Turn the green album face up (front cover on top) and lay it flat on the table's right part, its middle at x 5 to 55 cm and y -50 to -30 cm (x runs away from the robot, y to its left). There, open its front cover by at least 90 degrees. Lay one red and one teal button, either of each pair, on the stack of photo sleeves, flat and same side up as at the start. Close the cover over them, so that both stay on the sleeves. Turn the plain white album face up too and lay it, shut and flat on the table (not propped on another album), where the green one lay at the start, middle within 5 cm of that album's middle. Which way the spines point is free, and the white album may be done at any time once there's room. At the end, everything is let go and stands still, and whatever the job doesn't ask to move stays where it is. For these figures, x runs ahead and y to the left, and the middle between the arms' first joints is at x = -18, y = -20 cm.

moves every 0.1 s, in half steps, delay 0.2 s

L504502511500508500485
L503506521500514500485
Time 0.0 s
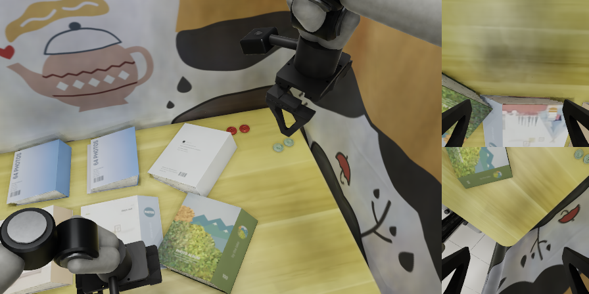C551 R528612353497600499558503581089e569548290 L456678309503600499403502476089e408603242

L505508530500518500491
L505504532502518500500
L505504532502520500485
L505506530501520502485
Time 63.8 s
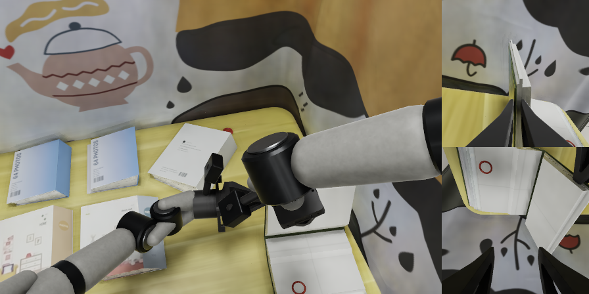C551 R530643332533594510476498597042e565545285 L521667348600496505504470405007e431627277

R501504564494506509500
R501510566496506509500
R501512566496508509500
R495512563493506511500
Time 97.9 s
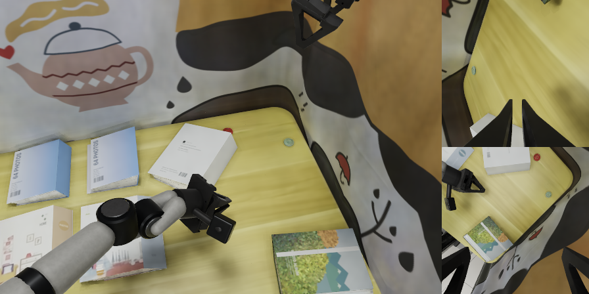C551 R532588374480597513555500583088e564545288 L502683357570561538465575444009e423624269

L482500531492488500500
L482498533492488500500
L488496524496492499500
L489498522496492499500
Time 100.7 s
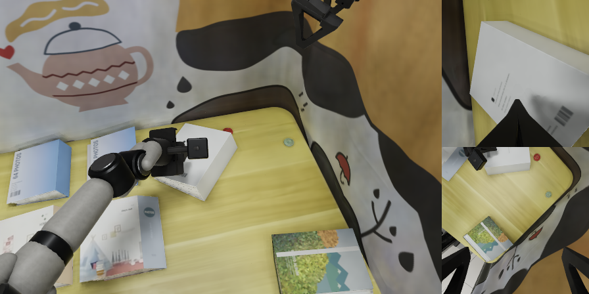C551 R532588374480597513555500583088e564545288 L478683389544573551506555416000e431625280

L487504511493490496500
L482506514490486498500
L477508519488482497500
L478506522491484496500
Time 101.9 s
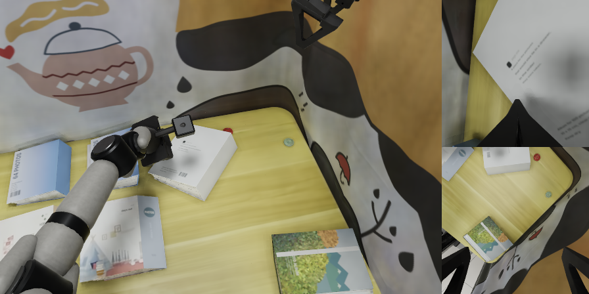C551 R532588374480597513555500583088e564545288 L466687399532580550531541414000e439625287

L490504508494492499500
L490506508494492499500
L488506507494492499500
L490504506494494499500
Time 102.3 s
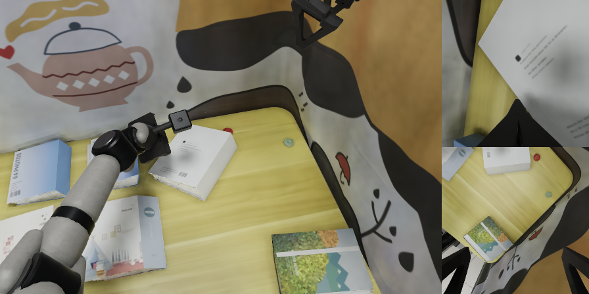C551 R532588374480597513555500583088e564545288 L464687401530582549536539415000e441624289

L492504506494494499500
L492502506496494499500
L495504505497494497500
L493504504497494497500
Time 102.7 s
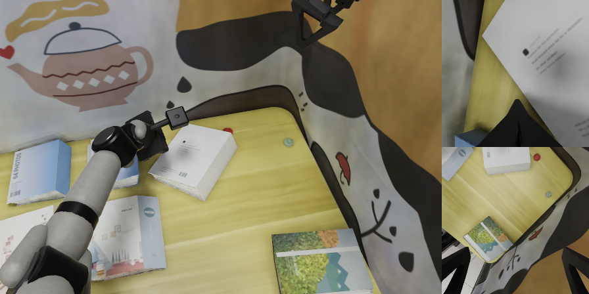C551 R532588374480597513555500583088e564545288 L462688402528583548539536415000e443624291

L491506504494494499500
L493504504494494499500
L494502507496494499500
L495504505496494499500
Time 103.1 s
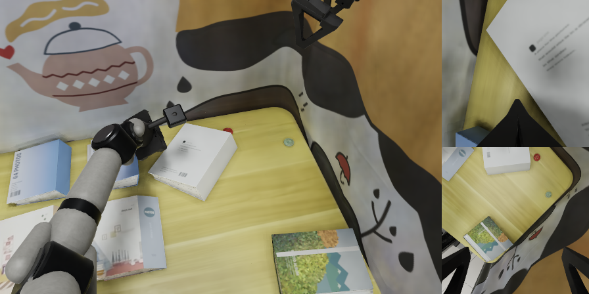C551 R532588374480597513555500583088e564545288 L460689403527584548542535416000e445623293

L493506502494494499500
L493506502494494499500
L495504503496496499500
hold
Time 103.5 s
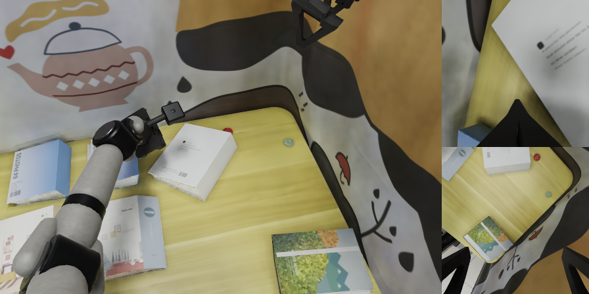C551 R532588374480597513555500583088e564545288 L459689405525585547545533417000e447622294

L504502499
hold
hold
hold
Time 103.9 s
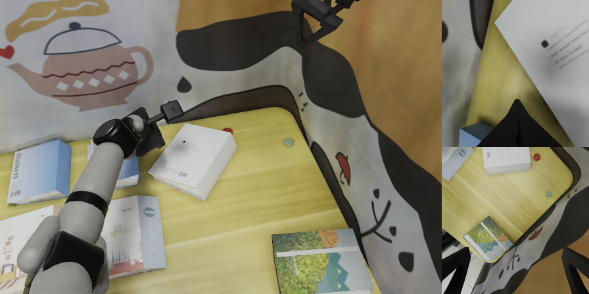C551 R532588374480597513555500583088e564545288 L458689405524585547545533417000e448621295

hold
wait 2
L500512500
L499524498
L501532496500500498500
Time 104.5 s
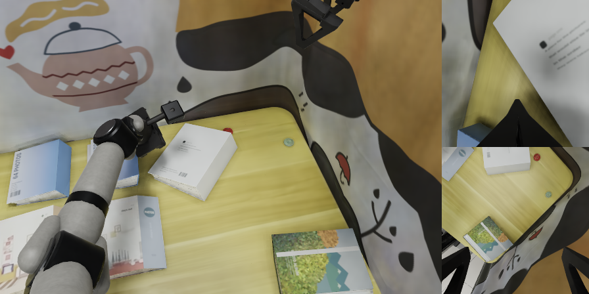C551 R532588374480597513555500583088e564545288 L458689405524585546546532417000e449622295

L507526498
L507532496
L509532496500500500500
L511532496
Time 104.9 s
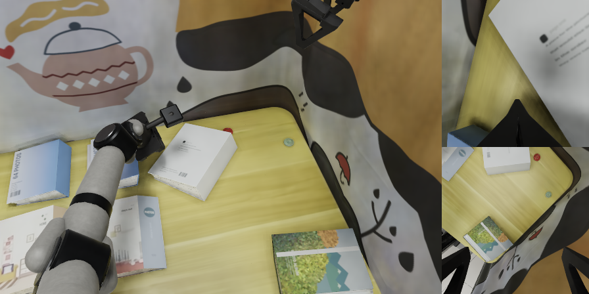C551 R532588374480597513555500583088e564545288 L458693405525585546547531417000e451622296

L518522486
L520510478
L511502478
L504506476
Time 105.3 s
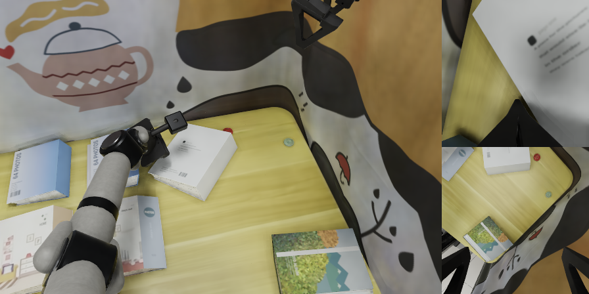C551 R532588374480597513555500583088e564545288 L461697403525585546546532417000e452624296

L508508473
L515508471
L516510469
L515512471
